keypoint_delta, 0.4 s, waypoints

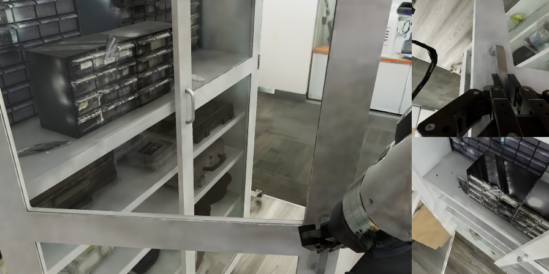R 185 415 449, -8 82 57, -99 0 -14, 15. Camera 412, 0 45 89, 100 0 0

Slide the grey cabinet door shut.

R509501574470500496500500496
